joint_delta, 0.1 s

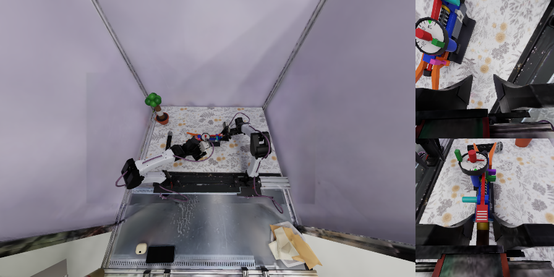R joints 8 110 72 -39 -70 -74, 342 -107 99, -5 94 -33, 100 4 -4, 46. L joints -54 68 48 -27 3 10, 184 51 129, 36 -58 -73, -89 -45 -9, 53. Camera -175 -4 972, 50 0 -87, 1 -100 0

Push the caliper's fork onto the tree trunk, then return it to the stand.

R495504511472503485454
